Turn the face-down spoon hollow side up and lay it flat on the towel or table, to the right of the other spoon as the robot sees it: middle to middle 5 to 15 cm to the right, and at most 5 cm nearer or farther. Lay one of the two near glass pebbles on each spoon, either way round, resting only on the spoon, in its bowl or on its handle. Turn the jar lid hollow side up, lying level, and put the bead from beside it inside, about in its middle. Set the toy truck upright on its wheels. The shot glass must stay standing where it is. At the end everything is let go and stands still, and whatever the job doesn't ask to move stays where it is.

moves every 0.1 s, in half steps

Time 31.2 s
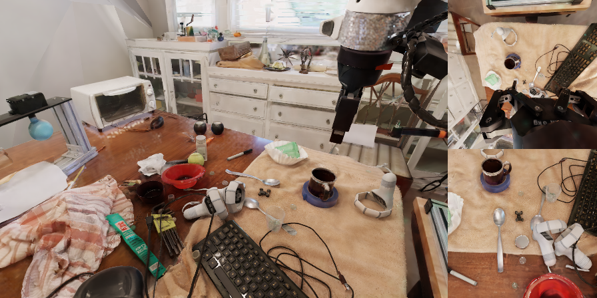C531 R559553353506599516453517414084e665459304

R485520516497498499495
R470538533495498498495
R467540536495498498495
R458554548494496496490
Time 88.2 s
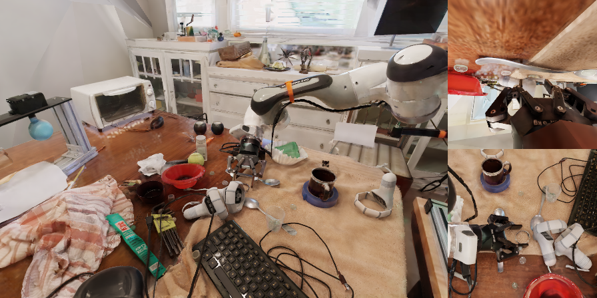C531 R513622390478549416597500474057e623539393

hold
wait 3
R502476499
R502450499
R501444508512502491500
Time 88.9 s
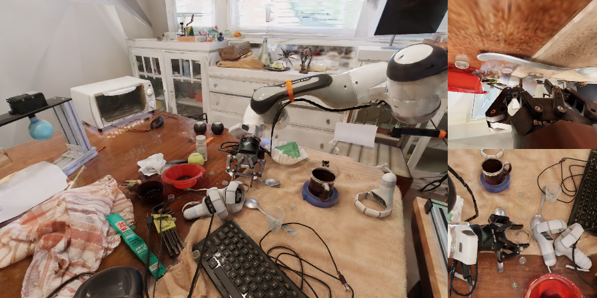C531 R512620390477549416597501474057e623538393

R504446516523502483500
R502456521537504473493
R497470525547506467493
R490484523555508464491
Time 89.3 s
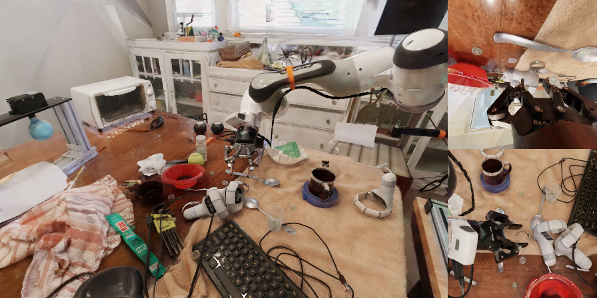C531 R510612393480560423596497473049e622530392

R485496523559510463500
R486504525560510462493
R487506528560512462500
R486508531561512464492
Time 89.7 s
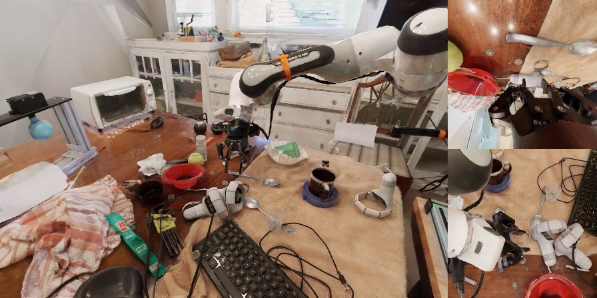C531 R505612395489580440594489468042e615519387

R485506534562514466500
R483508534561514468493
R483506534559516471500
R490506530548514480500
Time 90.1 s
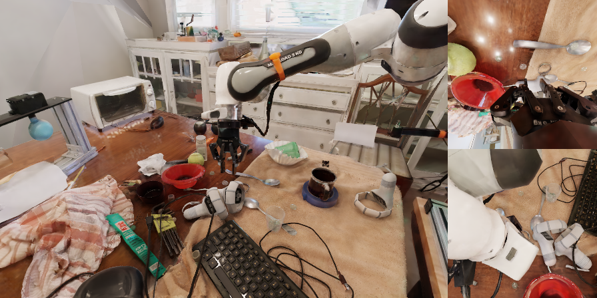C531 R501612397500593462591484461034e608513380

R492506531543512484500
R495508532537512486500
R495510532537512486500
R494508528534512489500
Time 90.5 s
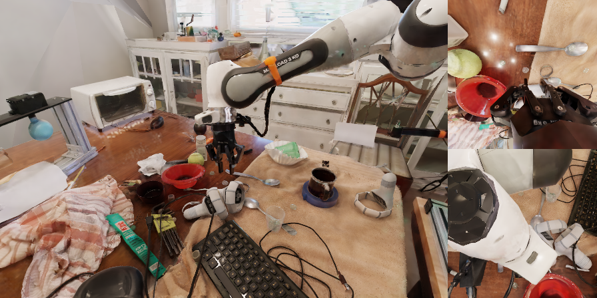C531 R500614399506597476589484457034e603510375

R491510527535512491500
R490512525535512491500
R494512524531510492500
R495506521524508495500
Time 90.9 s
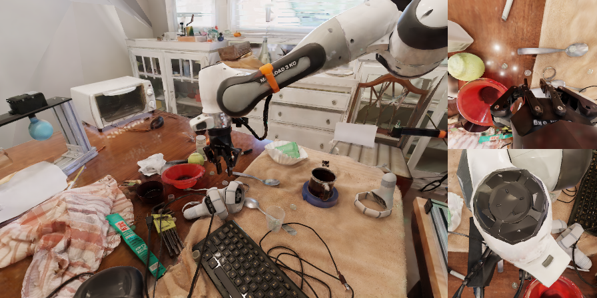C531 R499616399511599487587485453034e599510372

R497502520516508498500
R500498523513508501500
R501498525511506502500
R502498523511506500500
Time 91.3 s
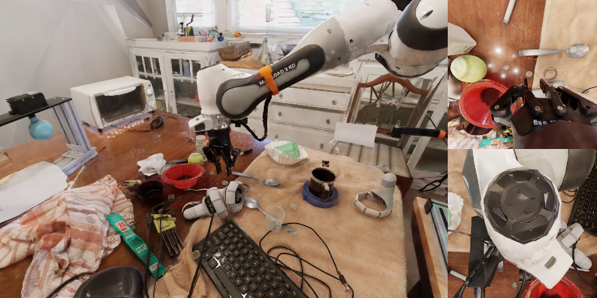C531 R498616401511599491586486451034e598509371

R501498513509504501500
R501500504504502500500
hold
R505502496
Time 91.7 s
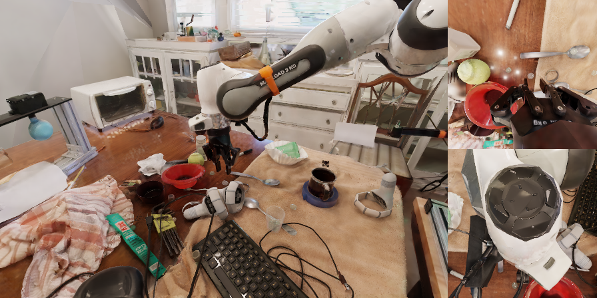C531 R498615402510599493585488449034e598509371

R505502496
R504502499
hold
hold
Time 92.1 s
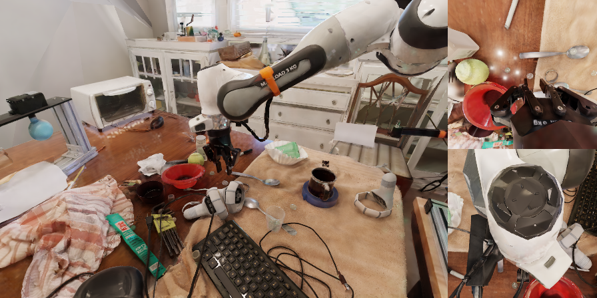C531 R498616402511599493585488449034e599509371

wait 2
R502518499
R503534497
R505546496
R502548495
R499546496
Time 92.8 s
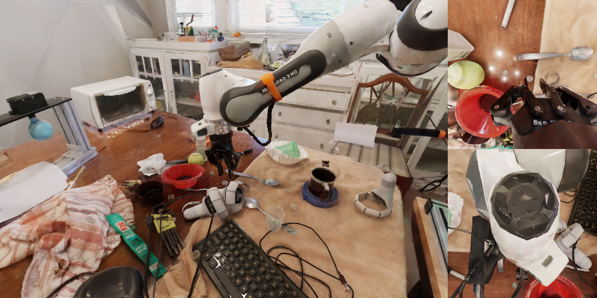C531 R500620402511599494585487450034e599509371

R494540496
R492536497
R490534497
R490528497
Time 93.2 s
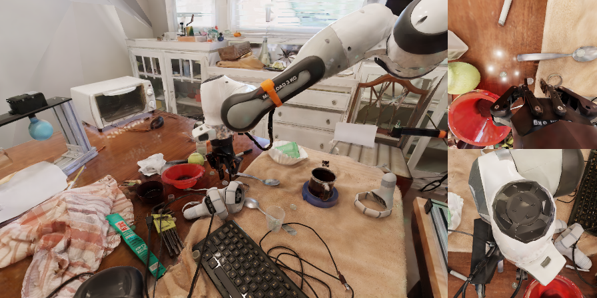C531 R501623402511599494586487450034e598510372

R489528498
R489528498
R489526498
R489522498
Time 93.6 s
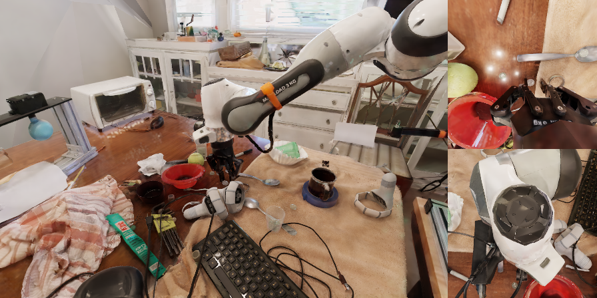C531 R501626401511599494586487450034e598512372

R489516500
R489514500500502500466
R487512501500502500466
R487512501500502500468
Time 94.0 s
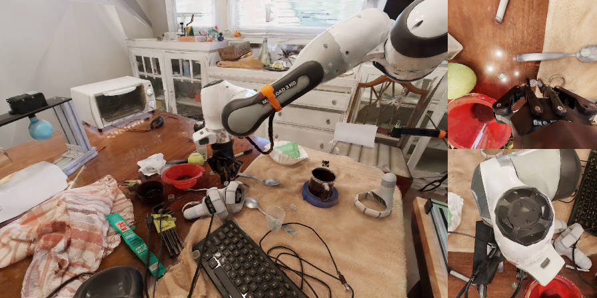C531 R501627401511599494585487449022e598512372

R487508501499502503477
R492508501498502501480
R496508501498500501480
R498508501498500501480
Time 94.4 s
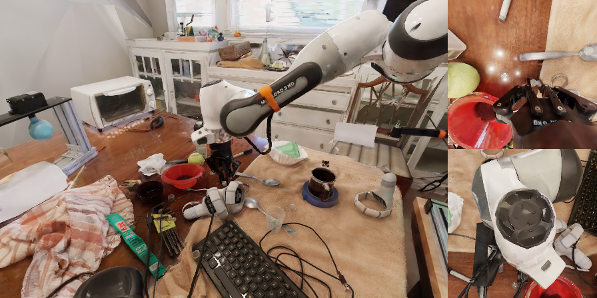C531 R499627402510599494585488449020e597513372

R501508497
R503508497
R505508496
R505508496
R505508496
R505508496
R505508496
R505508496
R505508496
R505508496
R505508496
R505508496
R505508496
R505508496
R505508496
R505508496
R505508496
R505486496
R507466495
R526436484501506502490
R547406471505512507490
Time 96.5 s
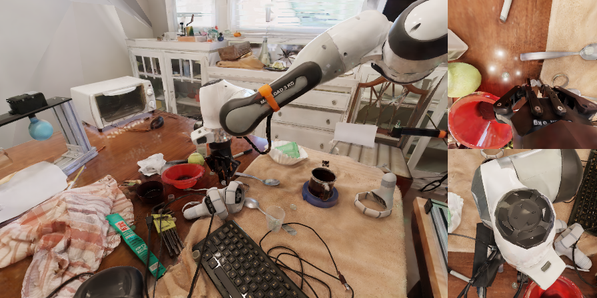C531 R498625402509599494584489447020e598512372

R572408459508518510490
R593420452508518510490
R607444448508518505490
R598462454506514504490
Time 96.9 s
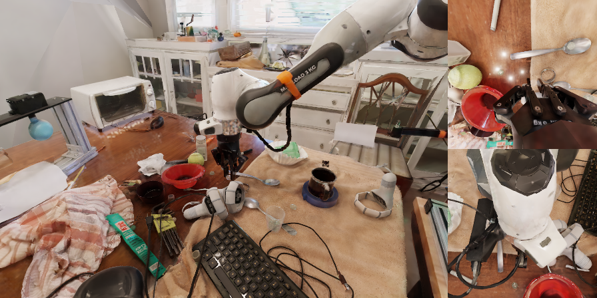C531 R504618398503600497580496440020e606500372

R581484460505512502490
R563496469505510502490
R551504476505508502490
R543504484505506502490
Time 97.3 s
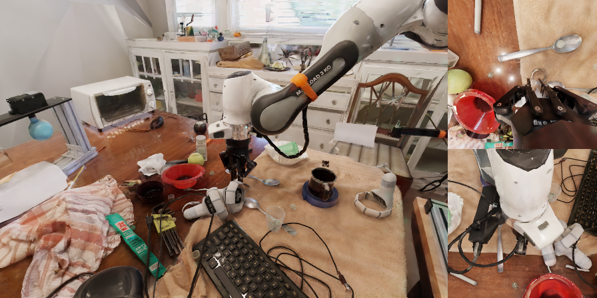C531 R509619394501600497577498436020e609495371

R540502491505506502490
R537494496504504500490
R534492500
R530494501
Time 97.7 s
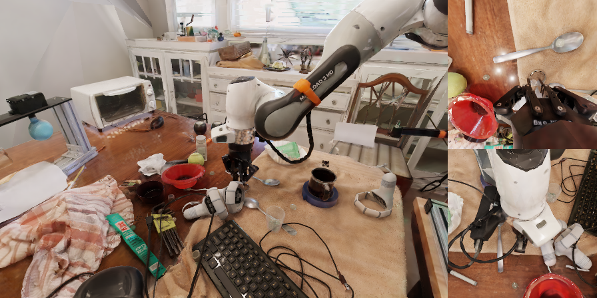C531 R511622393500600497576499435020e610495371

R528496500
R525496499
R523494498
R521490498
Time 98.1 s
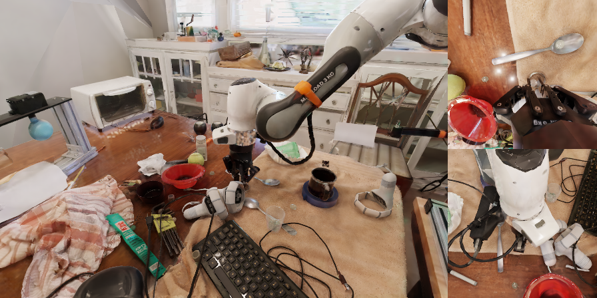C531 R511623393500600498576499434020e610495372

R520490497504500500514
R521490498504500500508
R521488498504500499508
R519488499
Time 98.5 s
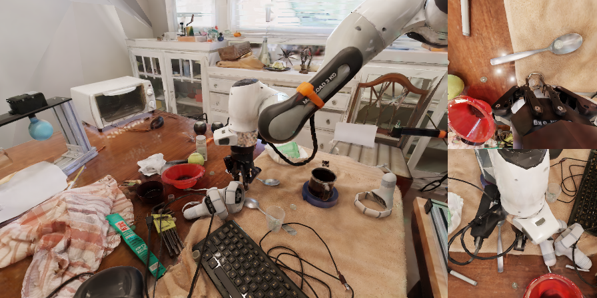C531 R513623393500600499576499434028e610494371

R513486501
R509490501
R504494500
hold
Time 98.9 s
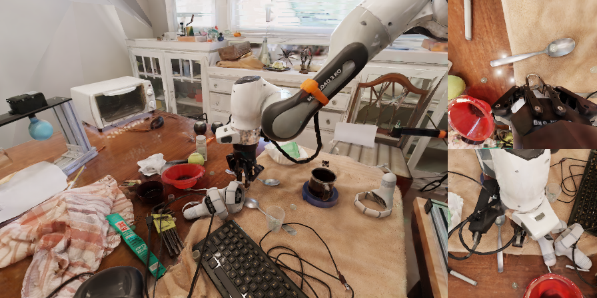C531 R514621393500600500576500435028e611492370

R497502499
R496504500
R496504500
R496504500
R496504500
R496504500
R496504500
R496504500
R496504500
R496504500
R496502500
